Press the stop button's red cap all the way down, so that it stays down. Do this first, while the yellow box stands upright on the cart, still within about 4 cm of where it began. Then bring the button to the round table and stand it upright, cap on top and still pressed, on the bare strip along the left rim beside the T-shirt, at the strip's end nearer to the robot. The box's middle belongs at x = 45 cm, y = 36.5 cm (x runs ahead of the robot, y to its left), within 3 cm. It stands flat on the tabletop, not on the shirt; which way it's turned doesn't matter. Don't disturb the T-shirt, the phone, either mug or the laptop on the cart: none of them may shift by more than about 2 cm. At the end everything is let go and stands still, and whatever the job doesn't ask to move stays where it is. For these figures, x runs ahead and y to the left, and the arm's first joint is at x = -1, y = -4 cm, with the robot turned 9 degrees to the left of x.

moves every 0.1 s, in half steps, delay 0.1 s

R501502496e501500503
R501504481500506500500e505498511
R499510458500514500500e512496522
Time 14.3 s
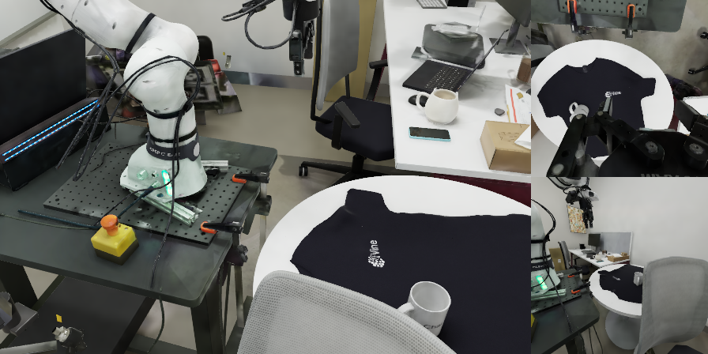C538 R522618498508600500526498596088e396547511

R497518428501524503500e520492535
R495526400501534503500e531490547
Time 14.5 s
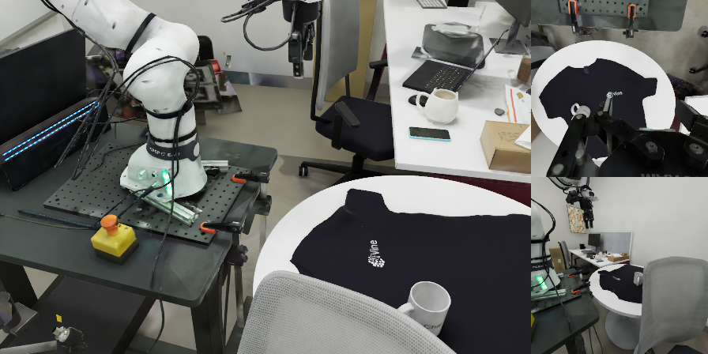C538 R521619494508600500531498595088e396547513

R487532376501542503500e544486556
R476538356501548506500e557482562
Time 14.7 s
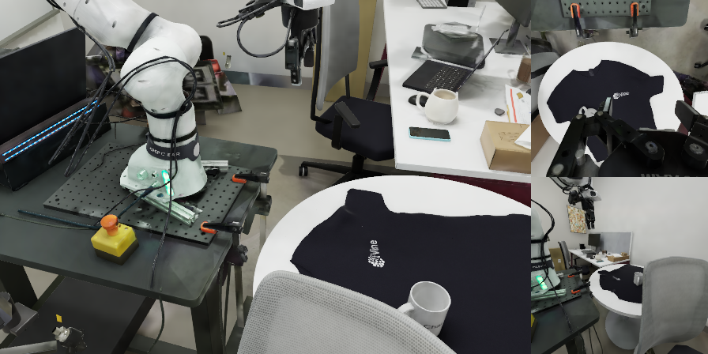C538 R520620486508600499540497592088e398547517

R460544341501554506500e570478564
R443550330503558507500e581474562
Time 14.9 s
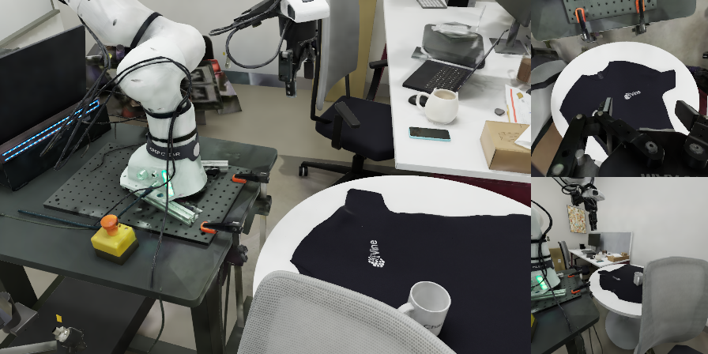C538 R518623475507600499552497585088e402546522

R422554325503562507500e591474558
R400556325504564508500e601472551
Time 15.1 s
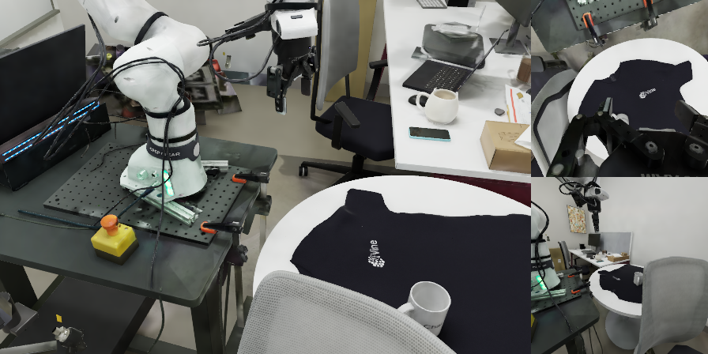C538 R513627463506600498566498575088e407545528

R377558331504566508500e608472543
R358560342504570508500e612472534
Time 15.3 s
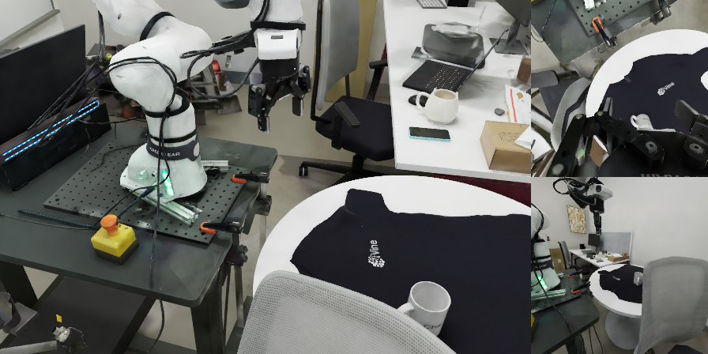C538 R504631450504600499578498562088e414543532

R338562358506570506500e614474524
R323562377506572506500e613474511
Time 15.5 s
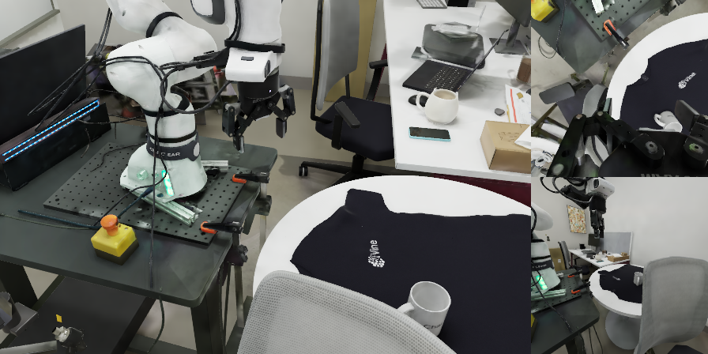C538 R493635439502600499589498546088e423542535

R312560400507570504500e609476499
R306560423507570504500e604476488
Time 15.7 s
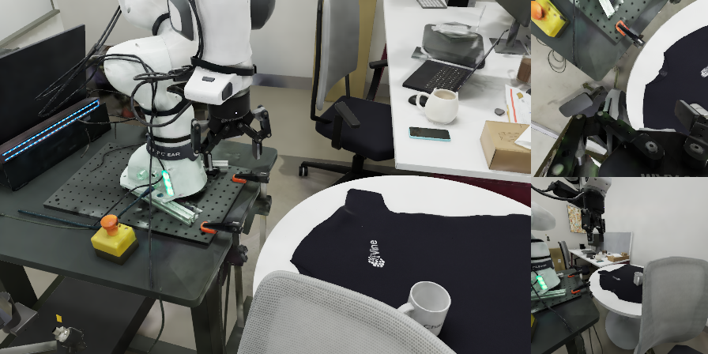C538 R479640430501600500596499528088e431541537

R305558446508568503500e598478476
R309556469508566503500e589478468
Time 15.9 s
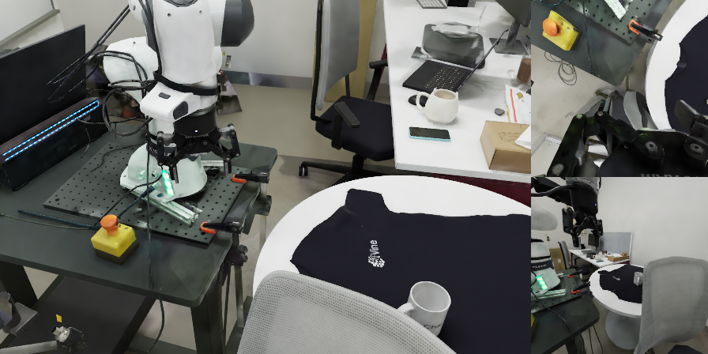C538 R464644426501600502600499509088e438539536

R319554487506562502500e581480462
R330550502506556502500e569482457
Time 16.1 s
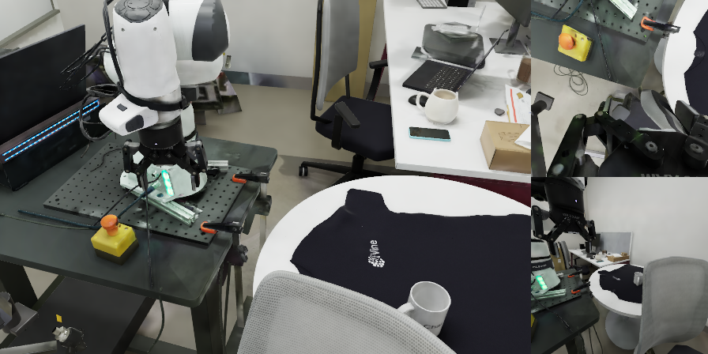C538 R450647424501600503600499492088e445538535

R346546517507552500500e559482455
R365542525506546499500e549484456
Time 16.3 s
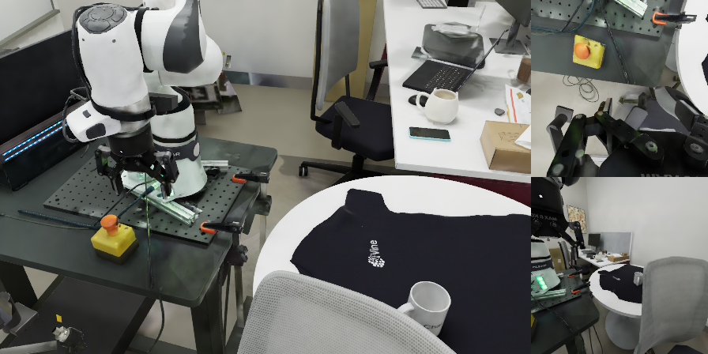C538 R438651425502600504597499477088e450537533

R385536529506540499500e538486458
R405530528504532501500e528488461
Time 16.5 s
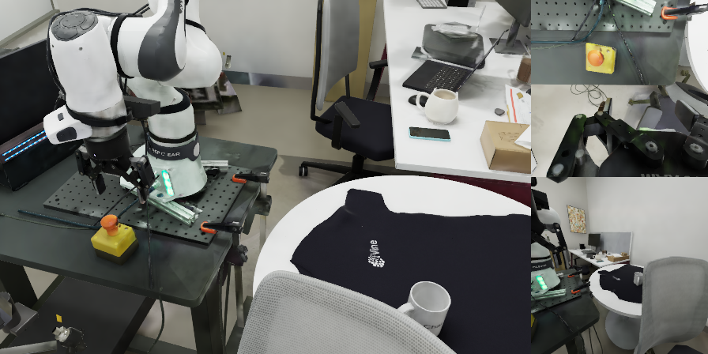C538 R429653428503600505594499465088e453537530

R427524523504524501500e519490467
R450518517502516501500e509492475
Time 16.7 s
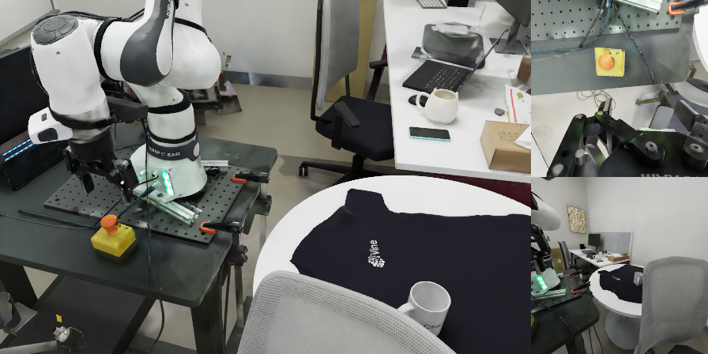C538 R423655430503600506591499458088e456536529

R470512509502508501500e502494482
R483508503
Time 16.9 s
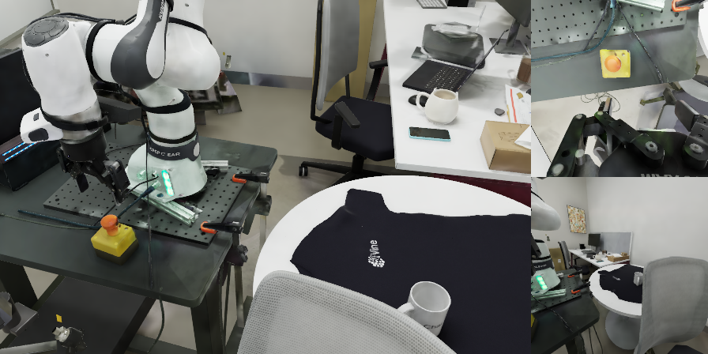C538 R420656431503600506589499455088e456536528

R490506501
R490506501
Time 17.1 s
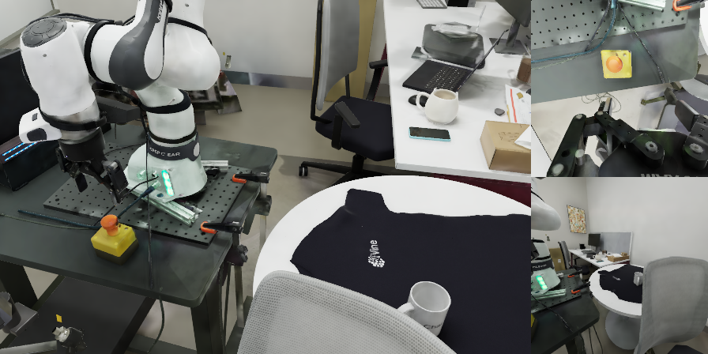C538 R420656431503600506589500455088e456536528

R490506501
R490506501
R493504500
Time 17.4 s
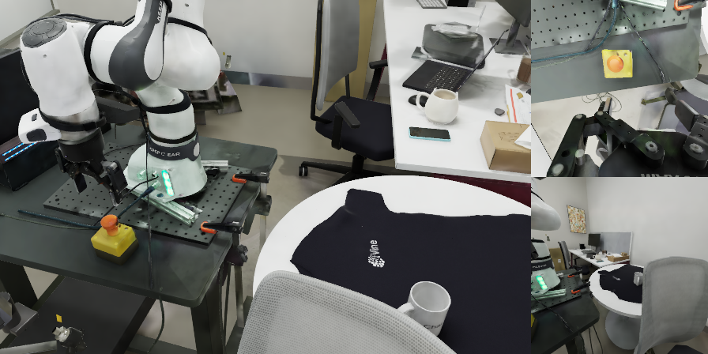C538 R419656431503600506589500455088e456536527

R496502499
hold
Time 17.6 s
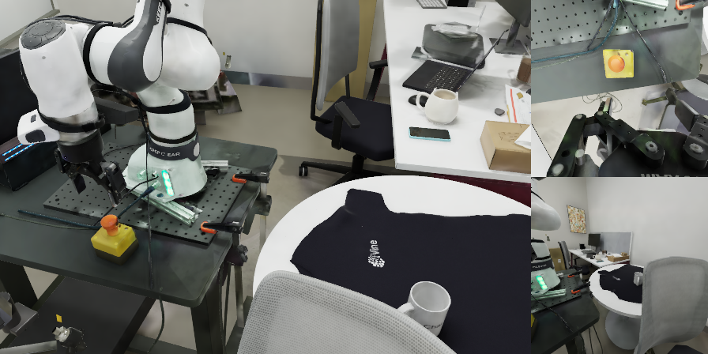C538 R419657431503600506589500455088e456536527

hold
hold
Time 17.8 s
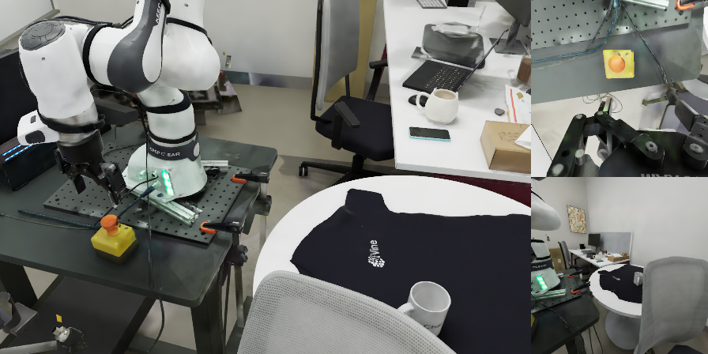C538 R419657431503600506589500455088e456535526

R499496497
R499496497
R499496497
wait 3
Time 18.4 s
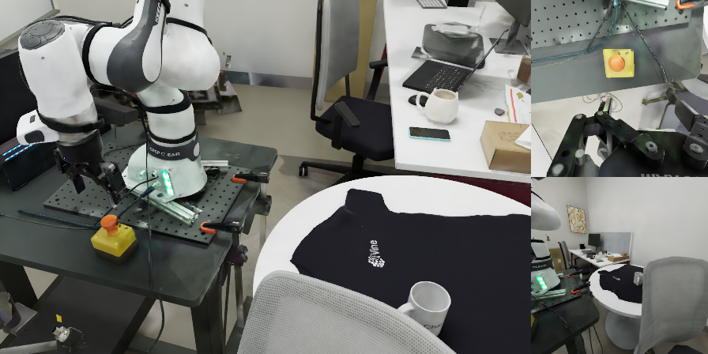C538 R419657431503600506589500455088e456535526

hold
hold
R498508513504498498460
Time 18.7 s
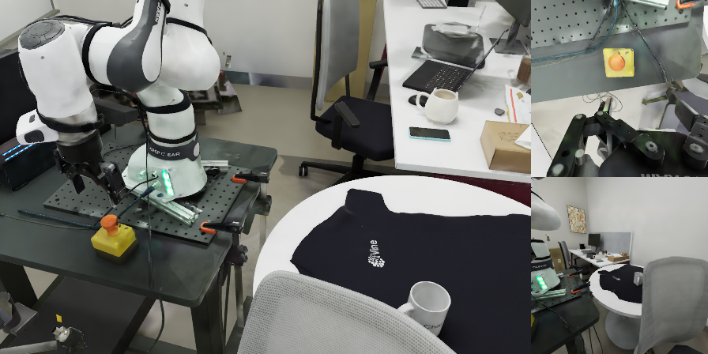C538 R419657431503600506589500455088e456535526

R495516526507498497460
R489536548512496493460
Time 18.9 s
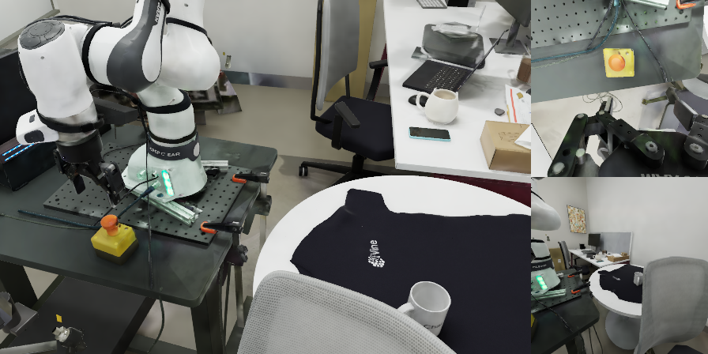C538 R418657431503600506589500455076e456535526

R483554568518494491460
R484572578522494488460
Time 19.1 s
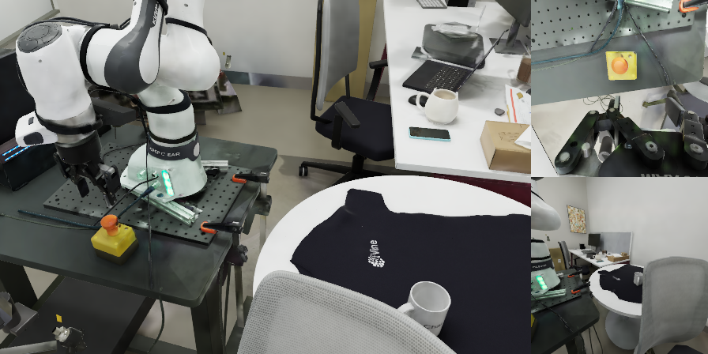C538 R417660435504599510590501456058e455535524

R485582577522494488460
R490574558519494489460
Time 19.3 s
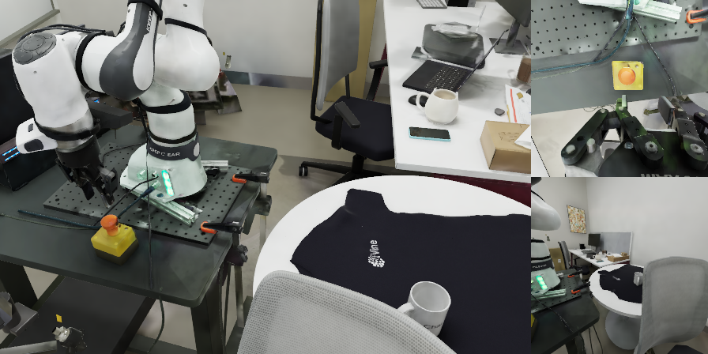C538 R415665441507599516590501457040e454533521

R493566539514494493461
R498546521509496494470
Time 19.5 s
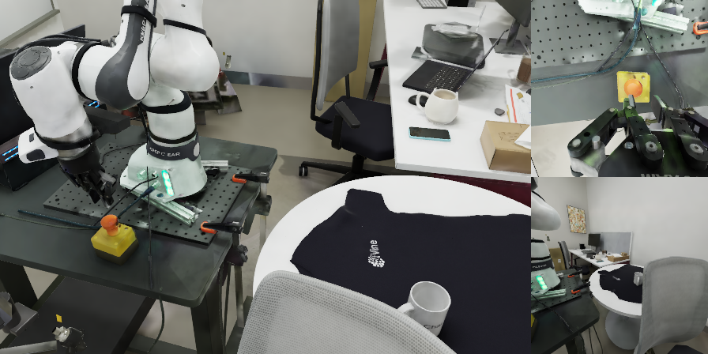C538 R415669444509598520591500458021e452532516

R501528510504498498479
R499514504501498498488
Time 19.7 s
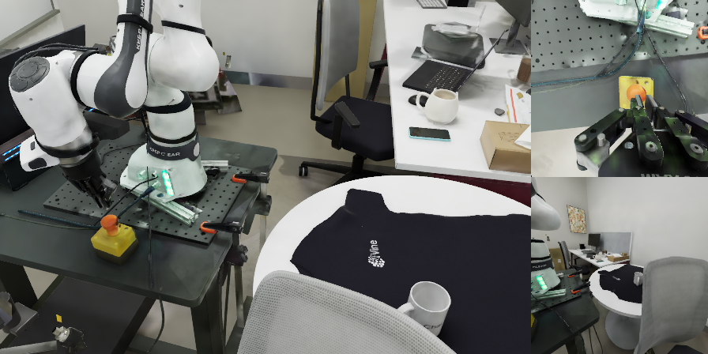C538 R415672446510597522591500458003e450531513

R498506499
hold
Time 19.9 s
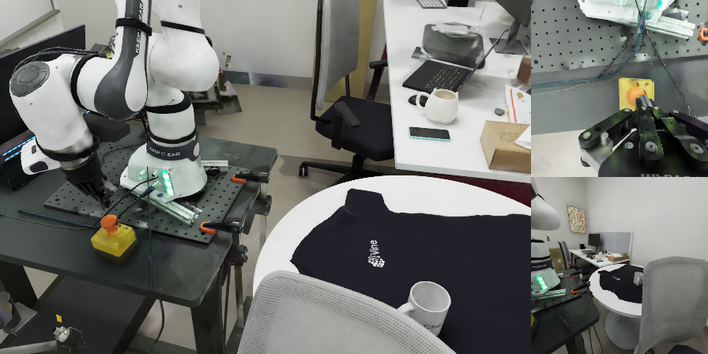C538 R415673446510597523591500459000e450531512

hold
hold
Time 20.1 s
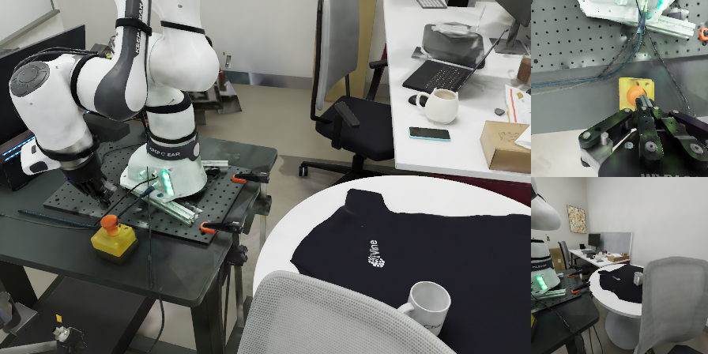C538 R415673446510597522591500459000e450531512

hold
hold
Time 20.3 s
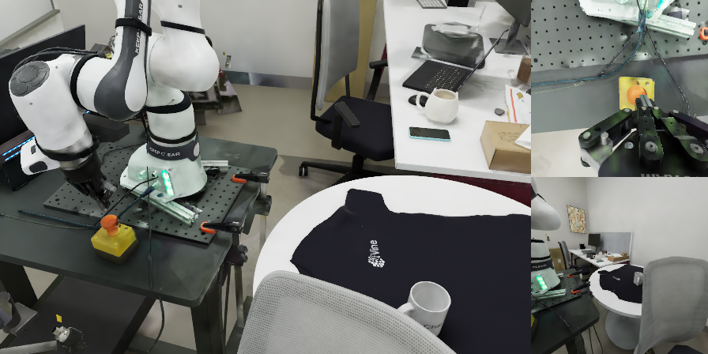C538 R415673445510597522591500459000e450531512

R503516507
R505528511
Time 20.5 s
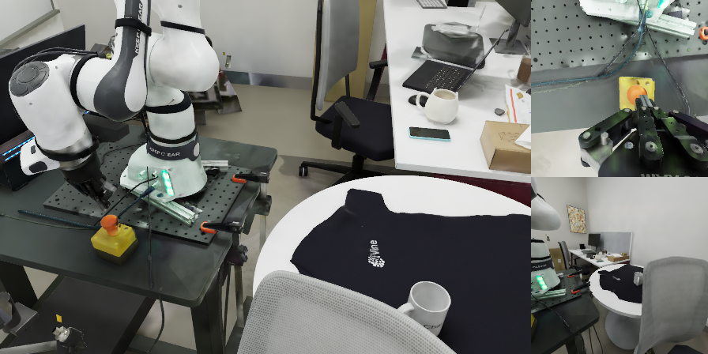C538 R414673445510597522591500459000e450531511

R506538513
R506542513
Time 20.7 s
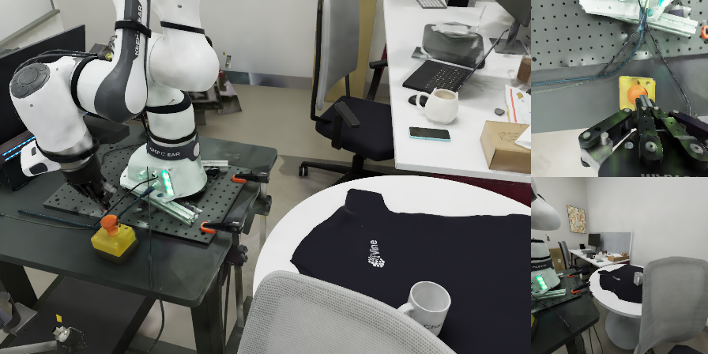C538 R415675446510597522591500459000e449531510

R505538511
R503532509
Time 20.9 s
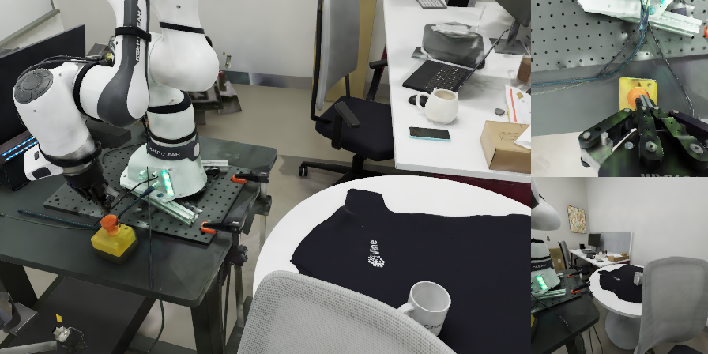C538 R415678446510597522591500459000e447530507

R503528507
R503526507
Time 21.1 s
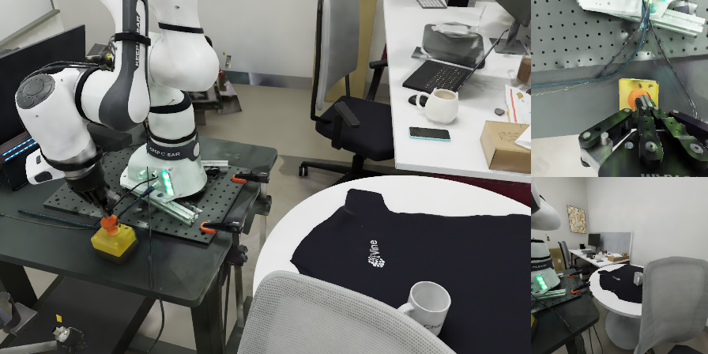C538 R415680446510597522591500459000e446530505

R503524507
R503524507
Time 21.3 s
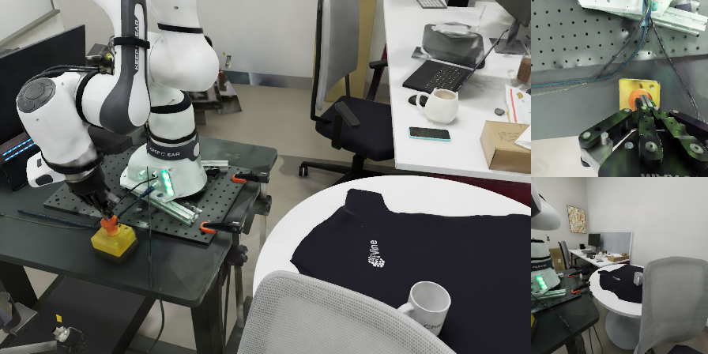C538 R415681446510597522591500459000e446530503

R503520507
R504524508
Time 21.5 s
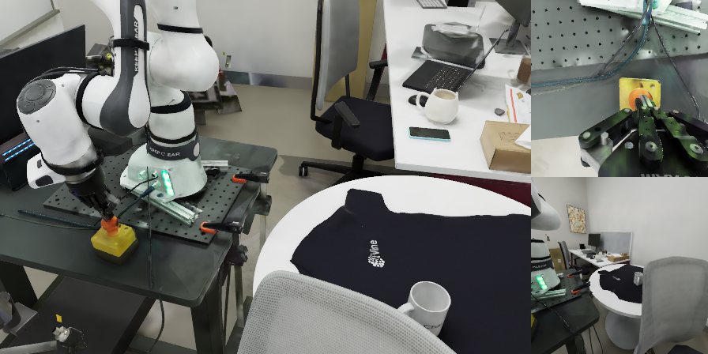C538 R414682446510597522591500459000e445530502

R506528509
R506526509
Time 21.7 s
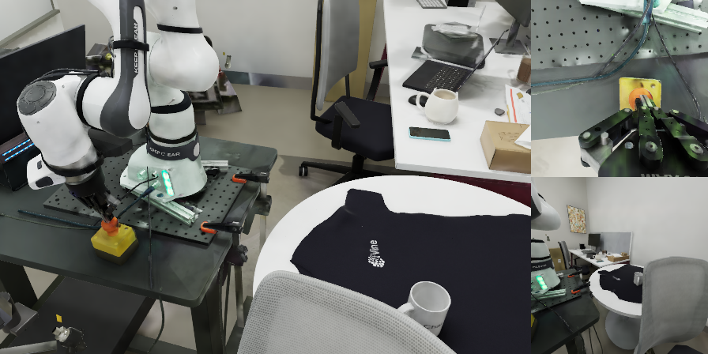C538 R414682446510597521591500459000e445530502

R507526512
R508526513
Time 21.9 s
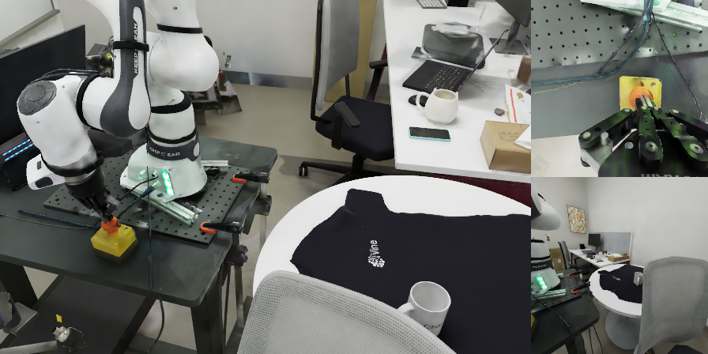C538 R414682445509597521591500459000e445530501

R508524513
R508524513
R508524513
R508524513
R508524513
R508524513
R508524513
R508524513
R508524513
R508524513
R508524513
R508510513503498499540
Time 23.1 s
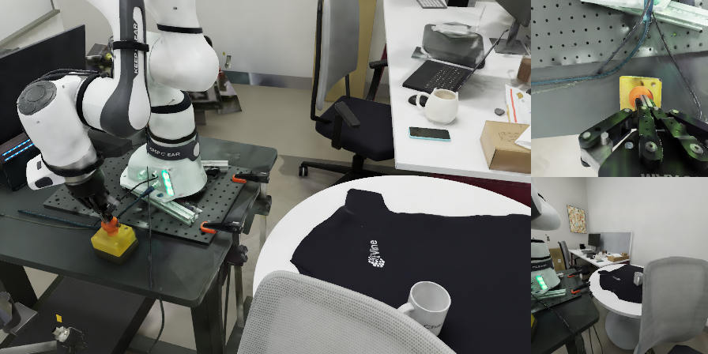C538 R414682445509597521591500459000e445530501

R508494513503498499540
R509488511503498499540
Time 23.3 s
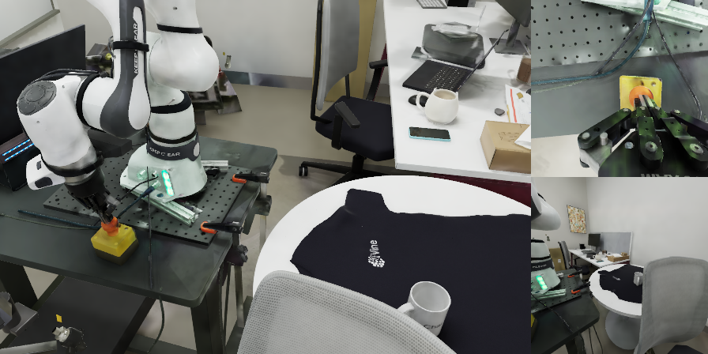C538 R414682445509597521592500460011e445530501

R511484509504500498540
R511482502503500499540
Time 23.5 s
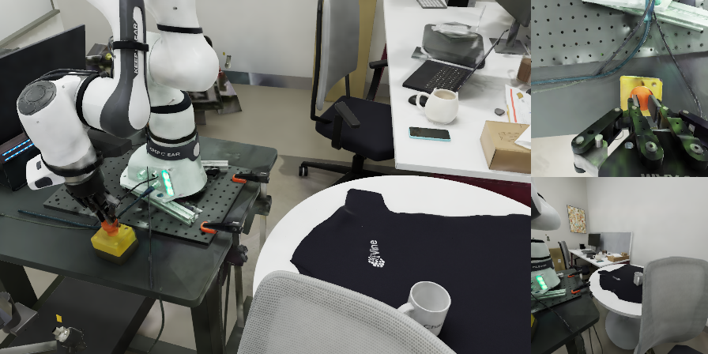C538 R414682446509597521592500460029e445530501

R512480493501500498540
R510480492501500498540
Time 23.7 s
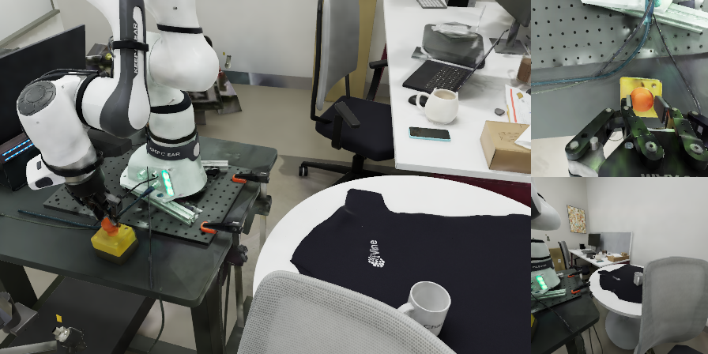C538 R414682446509597522592500460046e445530502

R512482493501500498540
R514484497501500498533
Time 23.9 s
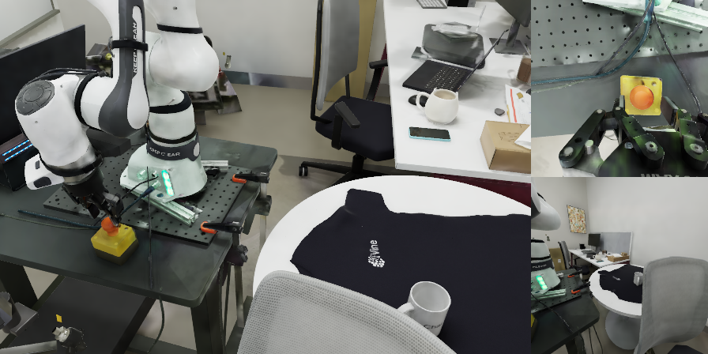C538 R414681445509597522592500460064e445530502

R516486498501500498525
R516488501501500498516
